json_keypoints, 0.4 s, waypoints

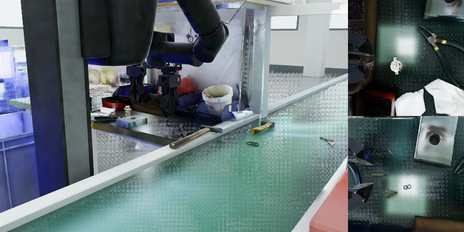R 330 37 48, -1 0 -100, 100 5 -1, 35. L 415 302 62, 0 0 -100, 0 100 0, 9. Camera -711 -795 364, 77 60 -24, 61 -79 0
{"right": {"points": [331.0, 37.0, 168.5, 302.1, 35.2, 48.8, 357.3, 37.9, 48.2]}, "left": {"points": [414.9, 301.8, 181.7, 415.0, 316.9, 61.8, 414.9, 287.7, 61.7]}}

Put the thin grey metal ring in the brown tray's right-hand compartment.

{"right": {"points": [321.0, -84.1, 198.2, 305.5, -91.9, 76.3, 353.7, -65.1, 81.0]}, "left": {"points": [416.0, 301.9, 183.2, 416.3, 312.2, 63.3, 416.3, 292.2, 63.2]}}
